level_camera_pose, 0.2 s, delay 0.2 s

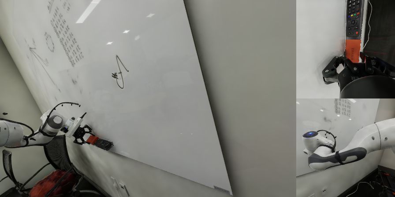R -573 377 948, 43 86 27, -59 49 -64, 60. Camera 609, -8 23 97, 95 33 0
R357594487543586527441549436060

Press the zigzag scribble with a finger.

R356590485543586529442551437068
